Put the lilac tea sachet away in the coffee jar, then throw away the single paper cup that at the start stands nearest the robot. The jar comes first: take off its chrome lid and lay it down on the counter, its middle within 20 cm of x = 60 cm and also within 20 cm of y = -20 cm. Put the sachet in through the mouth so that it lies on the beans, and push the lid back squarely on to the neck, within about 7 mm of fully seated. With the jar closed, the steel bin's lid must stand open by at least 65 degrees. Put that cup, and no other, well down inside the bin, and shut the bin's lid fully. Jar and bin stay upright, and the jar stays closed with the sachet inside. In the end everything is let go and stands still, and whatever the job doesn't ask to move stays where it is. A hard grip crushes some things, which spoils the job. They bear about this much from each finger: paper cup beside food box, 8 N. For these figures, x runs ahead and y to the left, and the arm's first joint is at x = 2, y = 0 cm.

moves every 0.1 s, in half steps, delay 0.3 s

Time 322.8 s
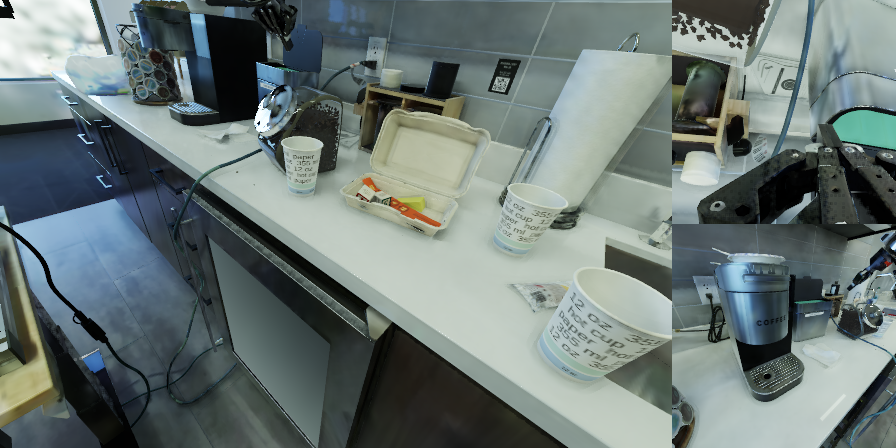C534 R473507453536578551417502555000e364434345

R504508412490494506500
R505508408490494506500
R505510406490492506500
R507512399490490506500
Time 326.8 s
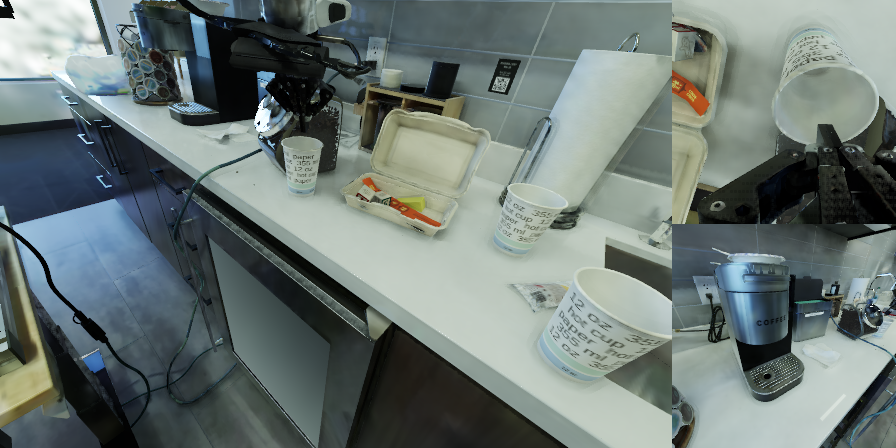C534 R488539393509593535403500524000e375437337

R498500500
hold
hold
hold
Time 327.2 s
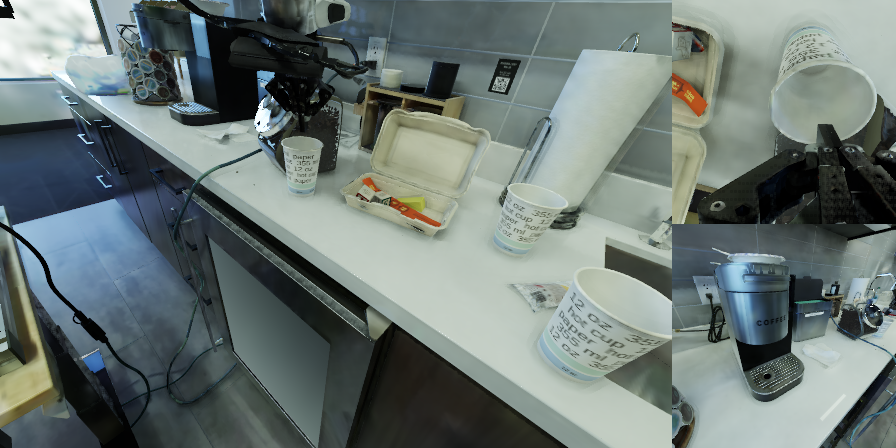C534 R488539393509593535403500525000e375437338

hold
R496514499500498500532
R494526500500498500532
R494534500500498500528
R498530501500498498519
R505528503501500496511
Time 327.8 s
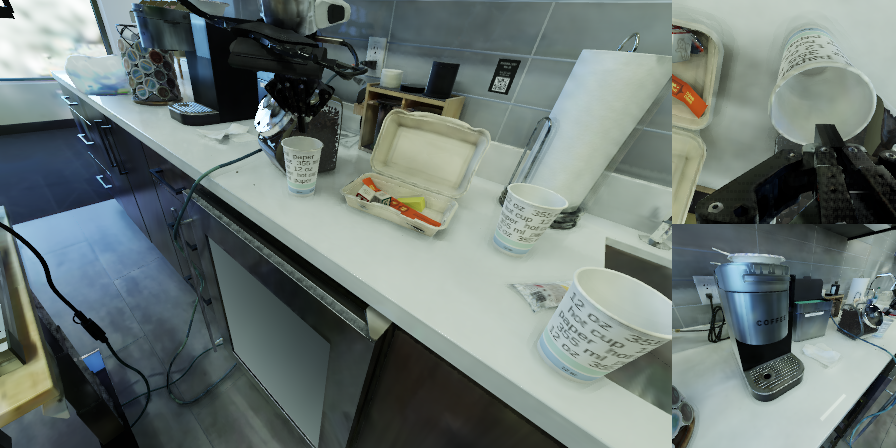C534 R487540393508593535403499525013e375437338

R511526505
R513526505501500494500
R515526506503498495500
R515526506503498495500
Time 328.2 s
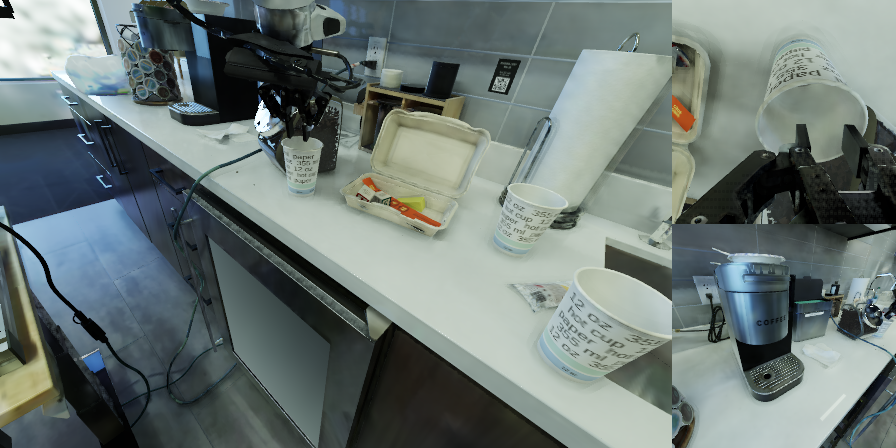C534 R485544392506594534403498525032e376437338

R515522506503498495500
R515516508504498493500
R515512508504498493500
R515508508504498493500
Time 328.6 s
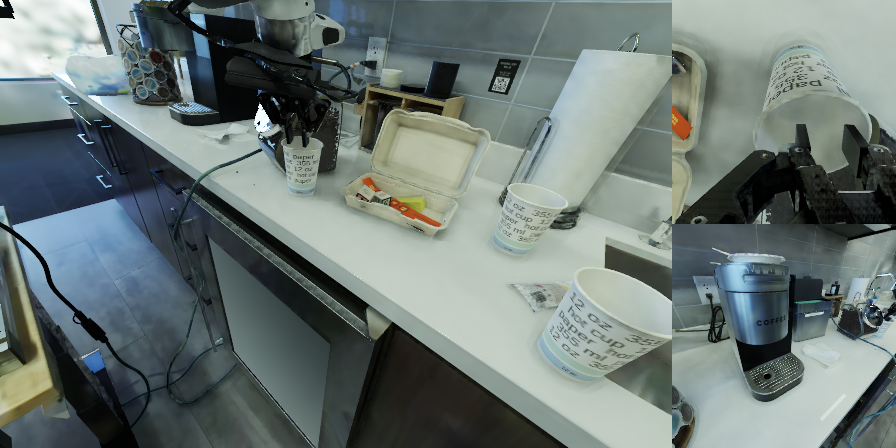C534 R485547392506594533403497525032e377437338

R515506508504498493500
R515506508504498493500
R515506508504498493500
R510506509505498495500
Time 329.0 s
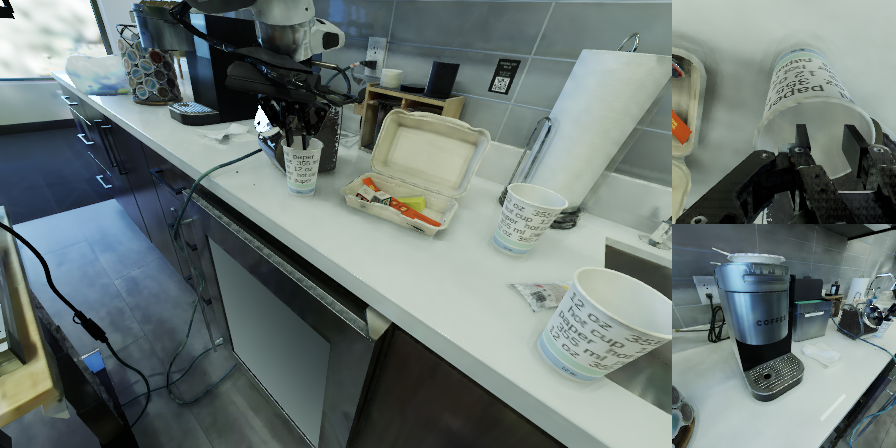C534 R485548392506594533403497525032e377438338

R506504508
R503502505
hold
hold
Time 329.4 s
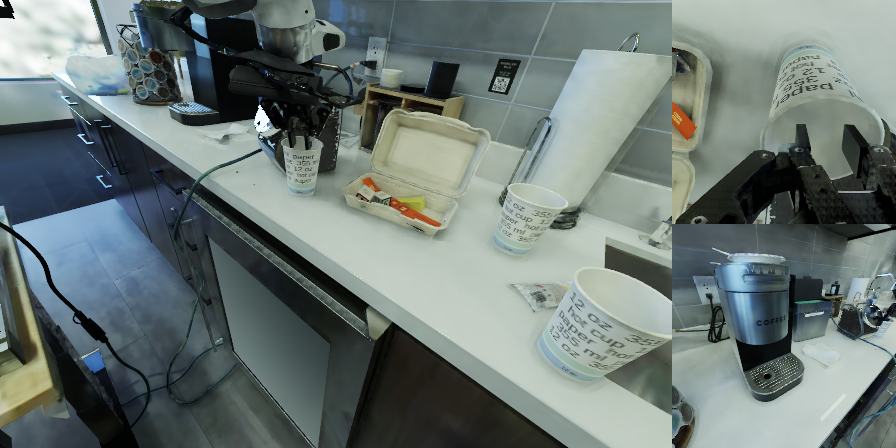C534 R487549393508593535403500524032e378438339

hold
hold
hold
hold
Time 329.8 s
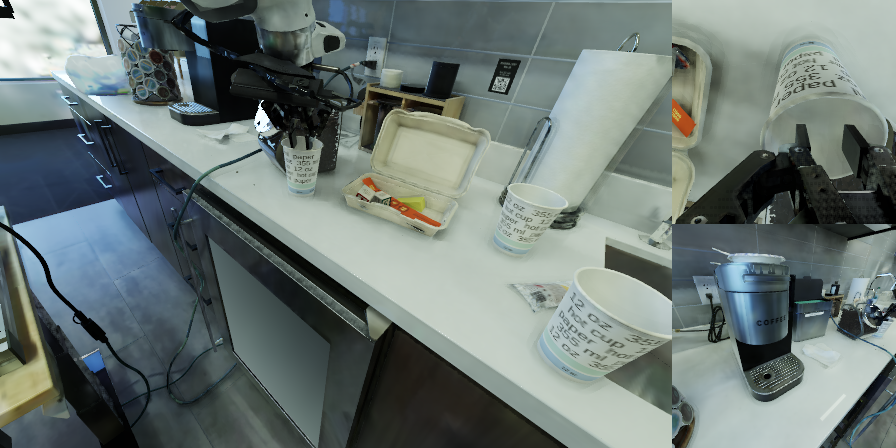C534 R487549393509593535403500524032e378438339

hold
hold
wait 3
R500498500500500500521
R500498500500500500521
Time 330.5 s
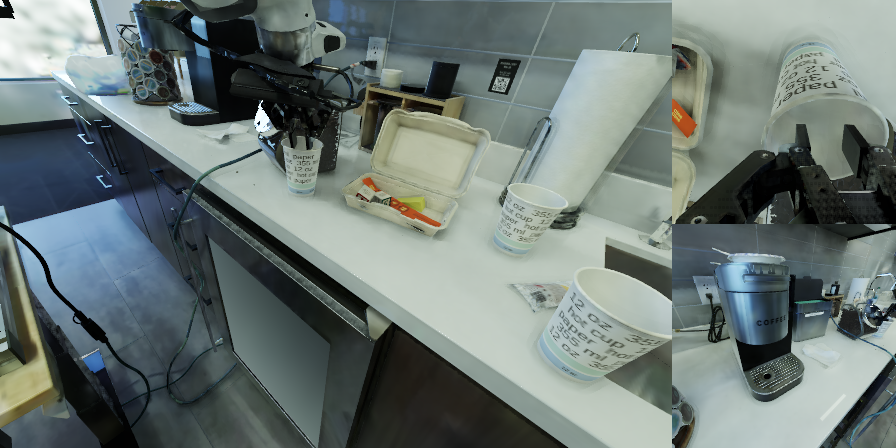C534 R487549393509593535403500524032e378438339

R500504500500500500518
R500508500500500500509
R500514500
R500518500
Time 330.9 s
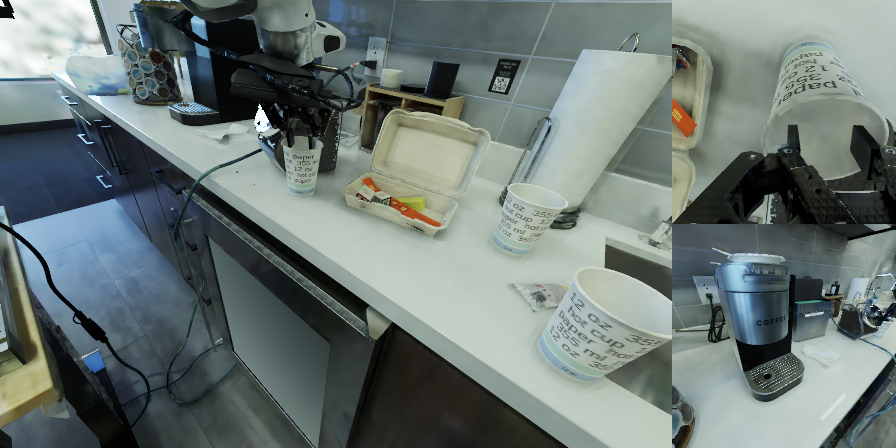C534 R487549393509593535403500524053e378438339

R500518500
R500518500
R500518500
R500516498
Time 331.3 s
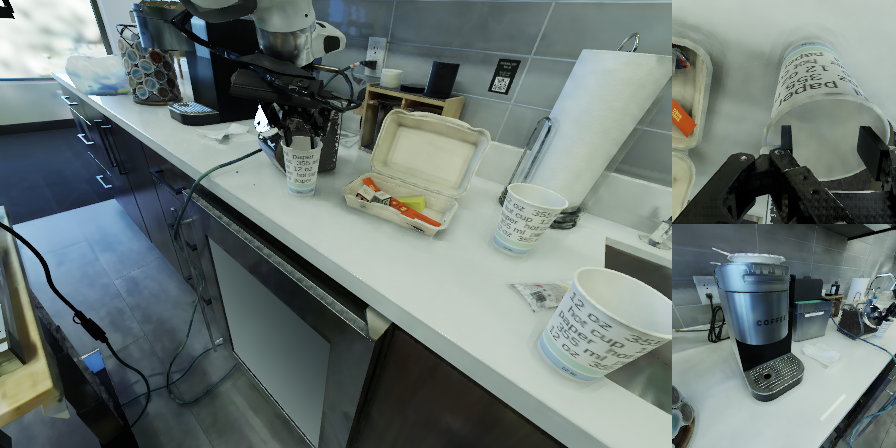C534 R487549393509593536403500524053e378438339

R500514498
R499512498
R499510498
R499506498
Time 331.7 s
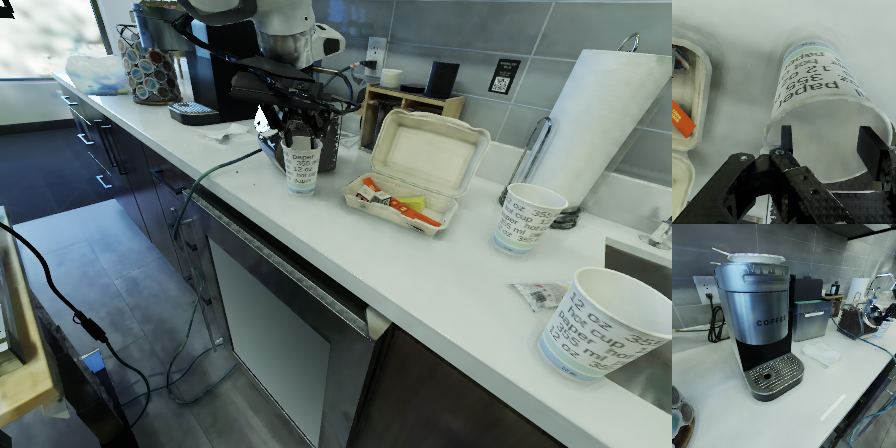C534 R487550393509593536403500524053e379438339

R499504498
R499504498
R499504498
R499502498
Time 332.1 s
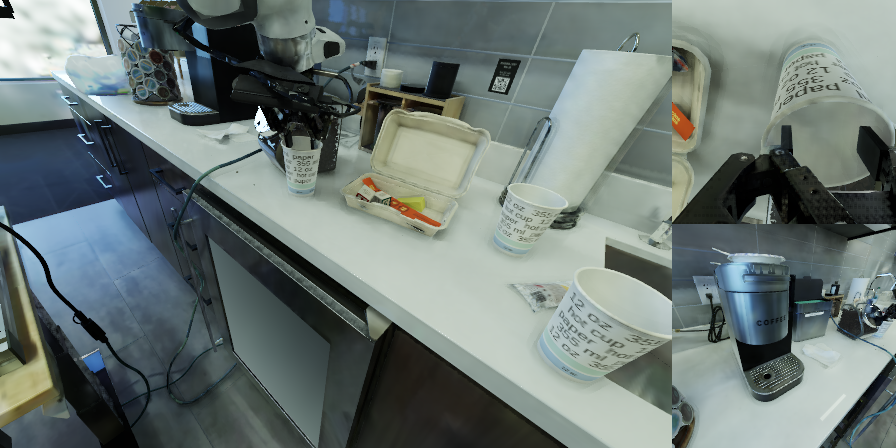C534 R487551393509593536403500524053e378438339

R499474498
R499444498
R500406494500504500500
R498368491500508500500
R494334482504516499500
R492360483502514500500
R487356478504518499500
R482352481504522499500
R479336484506526500500
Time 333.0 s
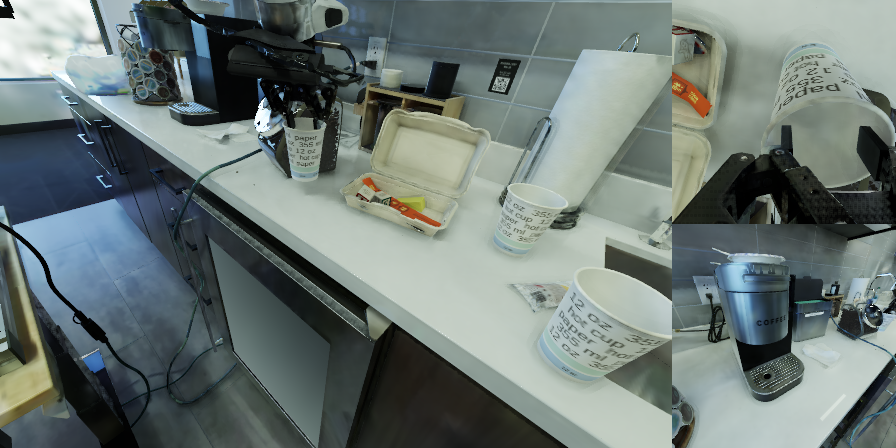C534 R489535392513592537404502528053e373435337

R468326504508528500500
R459322523509530498500
R447338555509528498500
R436356581507528498500
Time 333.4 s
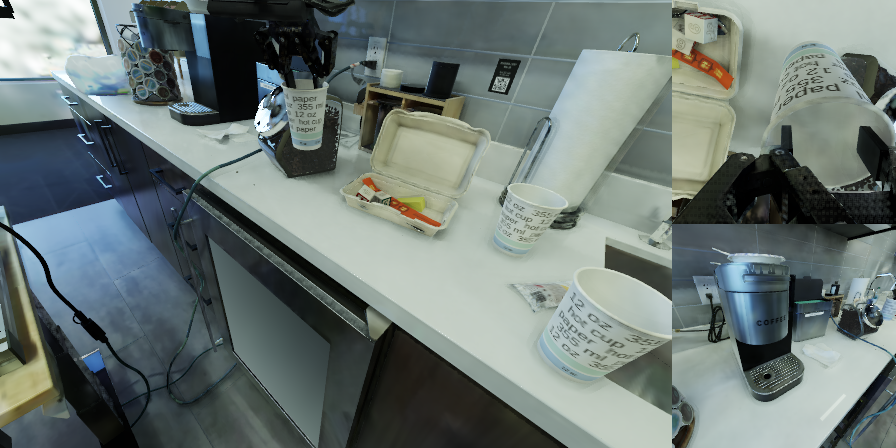C534 R489517391520590540408503539053e363432334

R433388593506522500500
R438414590504520501500
R447430579504518501500
R466448551502516500500
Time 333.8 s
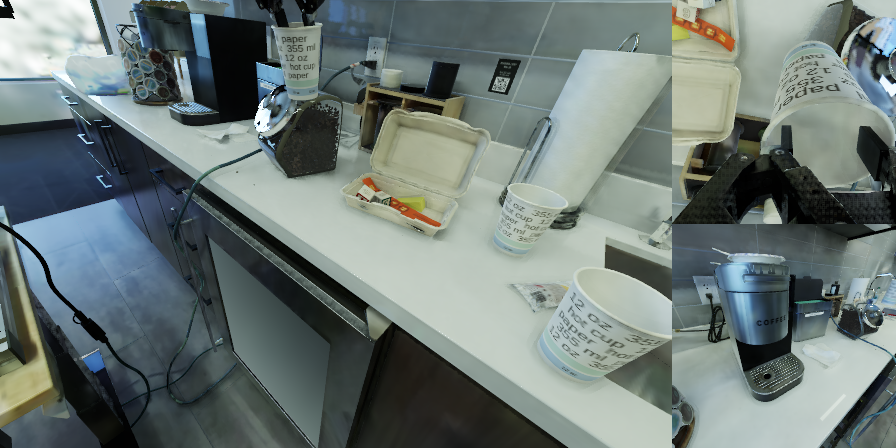C534 R482497401527587542413503550053e354429332

R470454554502514499500
R470456563501514496500
R464456576501514494500
R469458564501512496500
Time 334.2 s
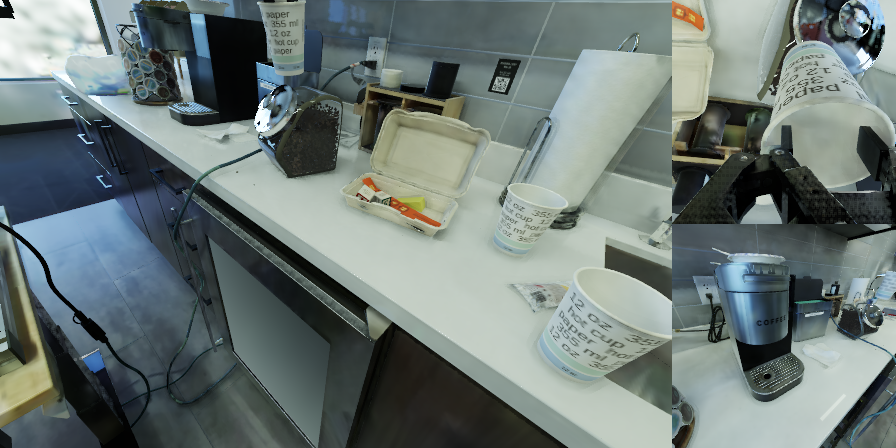C534 R475492412528586542416501555053e350429333

R467458566503512497500
R468460568503514497500
R466460578503514495500
R472462563503512497500
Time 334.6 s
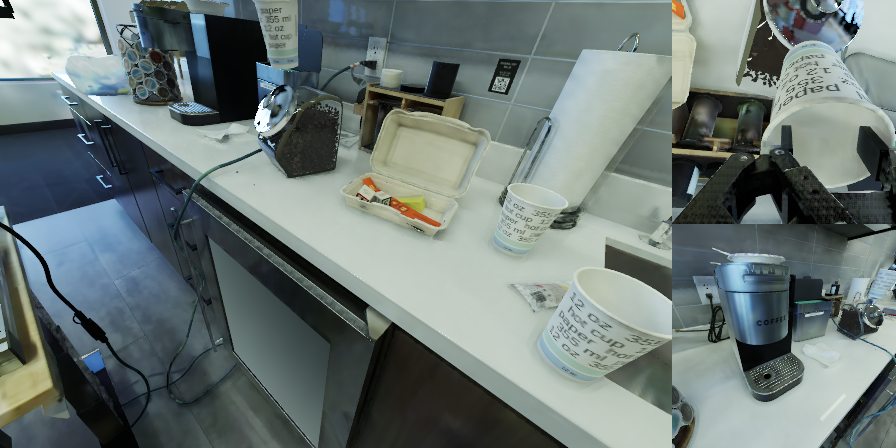C534 R471490423530586541418501558053e349429334

R472466569503512497500
R476470572505512497500
R472472586505512495500
R480472571505510497500
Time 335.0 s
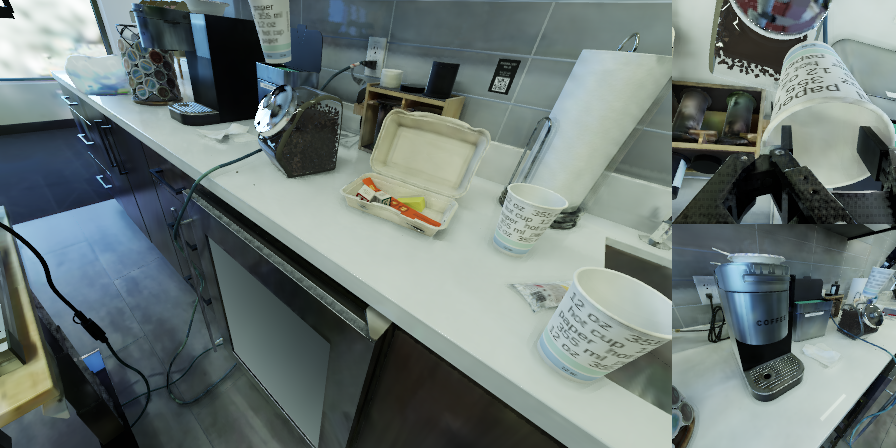C534 R465489432533585541420502561053e348429335

R479474575505512497500
R480474580505512497500
R475476591505514497500
R481474576505512497500
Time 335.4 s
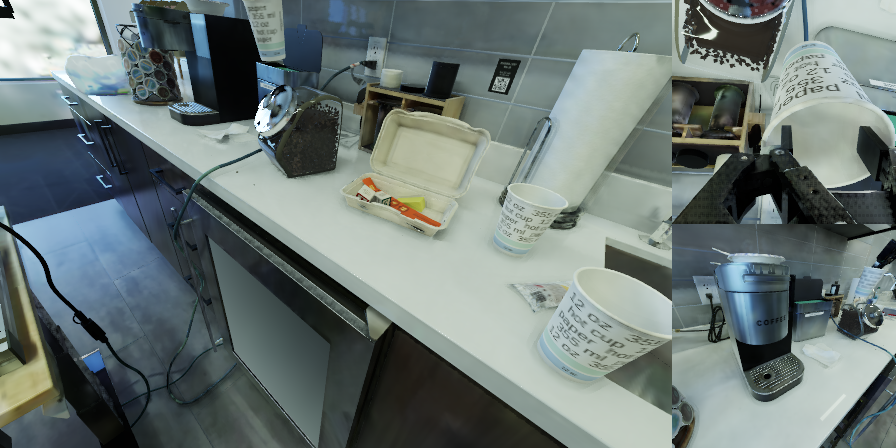C534 R460489443535584541422502563053e349429337

R480476578505512497500
R482476580505512497500
R477478591507514496500
R483476576507512498500
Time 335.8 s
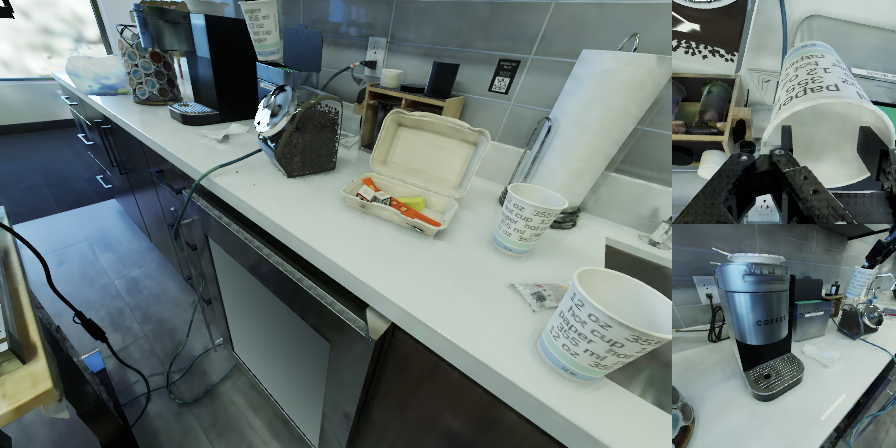C534 R455490453537584540425502566053e351430340

R480478580507514498500
R479478581507516496500
R478478587507518496500
R481478576507514496500
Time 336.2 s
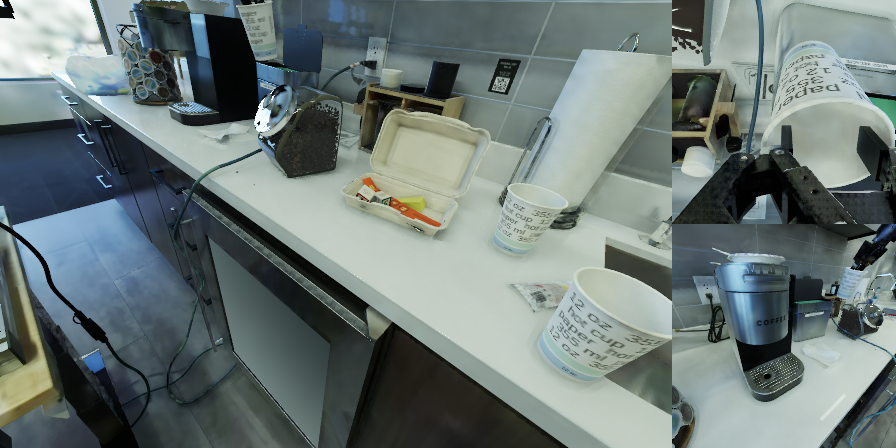C534 R450491464539583540427502569053e354431343

R485476568507514496500
R492474558507514496500
R495474552507514496500
R494474548507514498500
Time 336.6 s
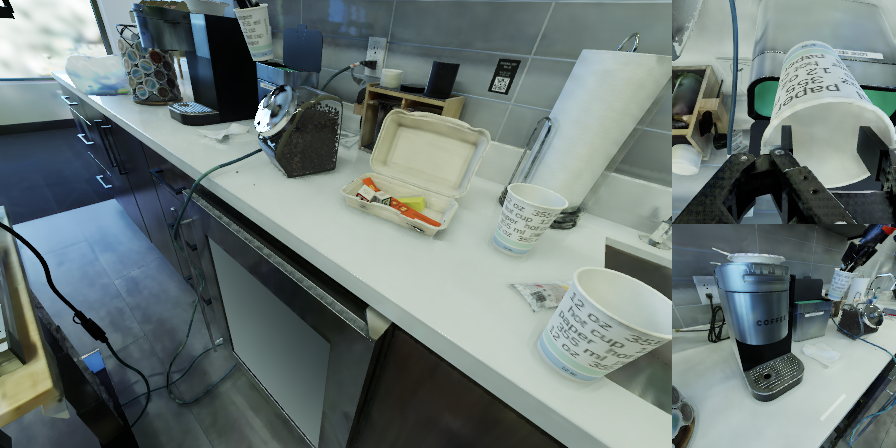C534 R445492474542582539430501572053e358432347

R496474540505514497500
R499472535505512497500
R501472529503512497500
R502472525503512497500
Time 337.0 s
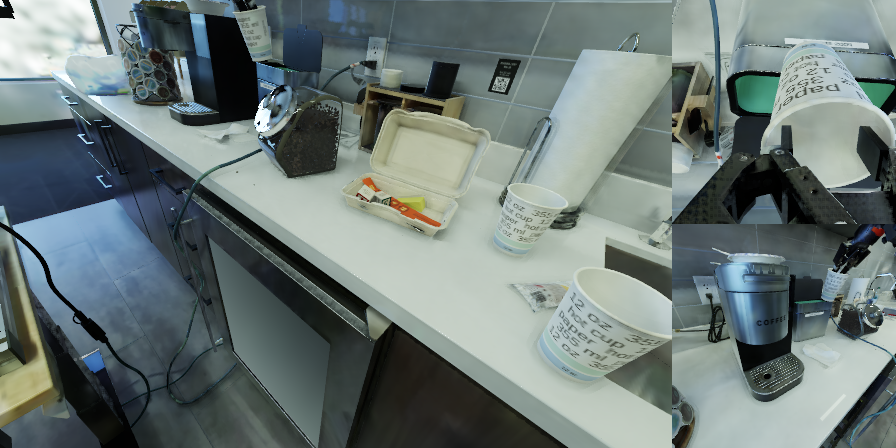C534 R443493480544580540433500574053e360434349

R500472523502512499500
R501472521500512498500
R502472515500510498500
R506472510499510498500
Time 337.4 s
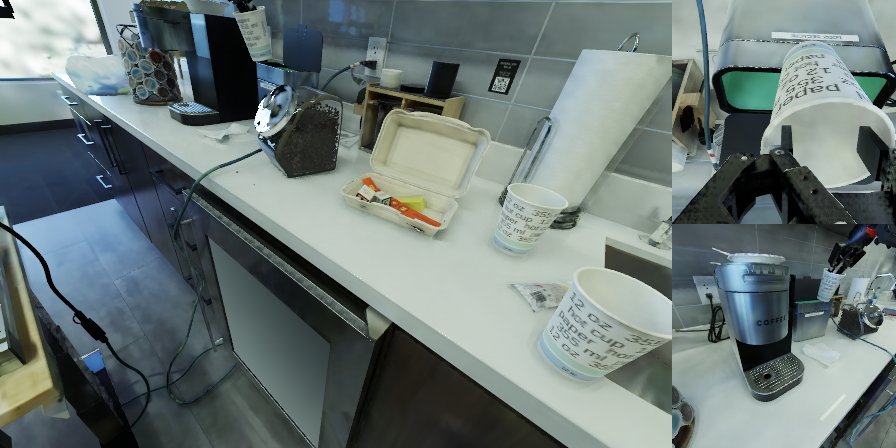C534 R442493484545579540434499575053e361435351

R507472504499510498500
R508472500499510498500
R506472500499510498500
R506472500499510498500
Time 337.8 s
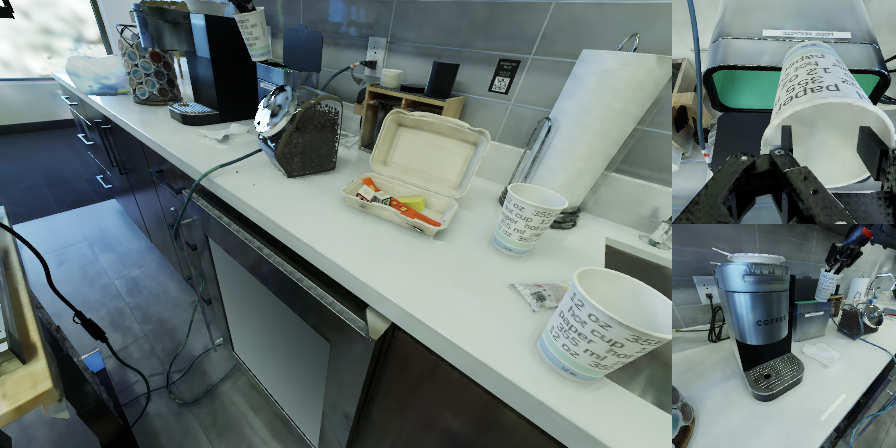C534 R441493486545579541434499576053e362435352

R506474500499508498500
R504484499
R505494497
R505502497
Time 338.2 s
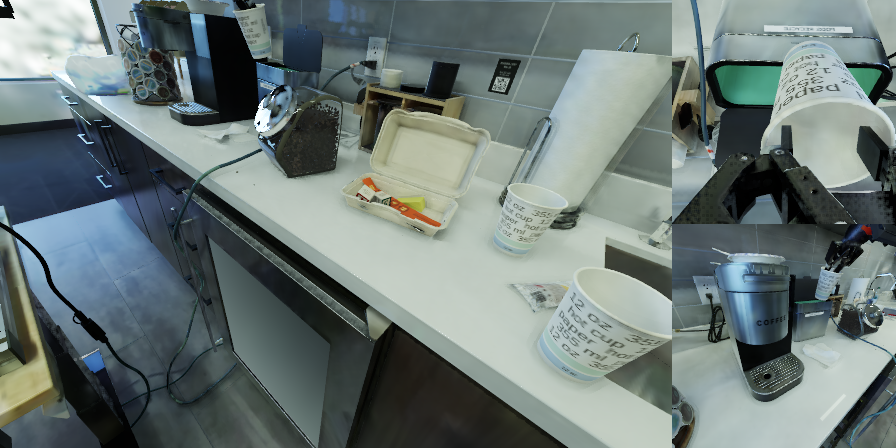C534 R441490486547579539437500577053e362435353

R502506499
R500504500
hold
hold
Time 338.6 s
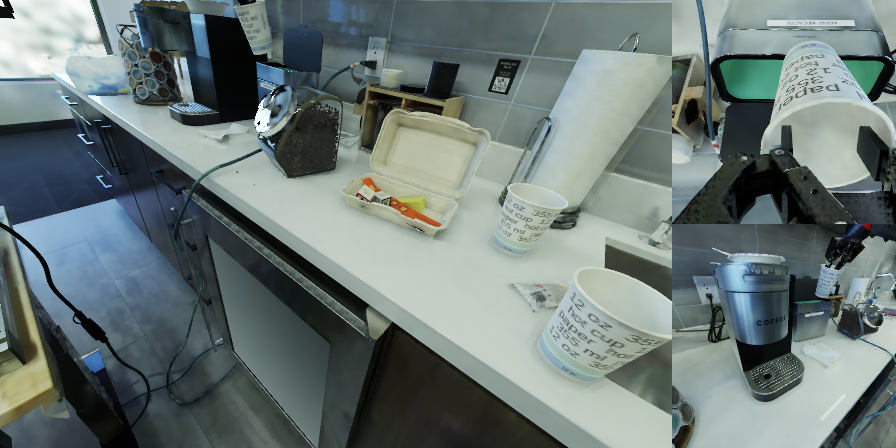C534 R442489486548579538438500578053e362435353

hold
hold
hold
hold
